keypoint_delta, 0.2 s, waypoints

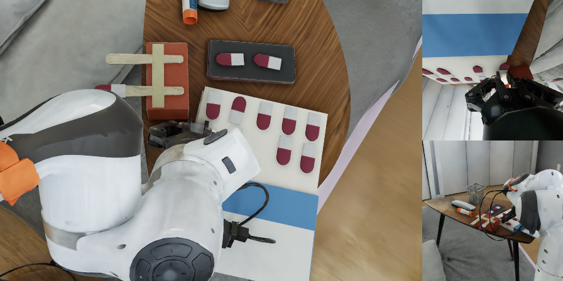R -7 613 193, 5 78 62, -97 -10 21, 25. Camera 629, 3 96 27, 100 -3 0

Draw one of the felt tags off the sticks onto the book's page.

R516481499484489515532495505
